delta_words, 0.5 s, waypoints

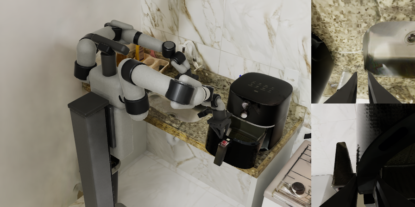R 293 1031 1262, 20 97 -15, 69 -3 72, 23. L 167 973 1530, 23 97 13, -73 8 67, 14. Camera 1337, 0 56 83, 100 0 0

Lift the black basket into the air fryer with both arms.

R tipaway 0 close 23 L left 6 away 5 tipaway 0 open 1
